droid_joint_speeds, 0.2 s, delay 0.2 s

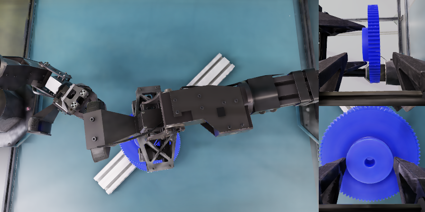R joints 11 23 -22 1 75 0, -90 43 210, -4 24 -97, 99 17 0, 55. L joints 16 -1 64 -122 70 -112, -64 117 191, -58 -82 -1, 2 -1 -100, 51. Camera -164 0 787, 23 3 -97, 1 -100 -3

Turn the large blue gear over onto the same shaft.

[0.00, 0.00, 0.00, 0.00, 0.00, 0.00, 0.46, 0.01, 0.25, -0.25, 0.01, 0.01, 0.00, 0.32]
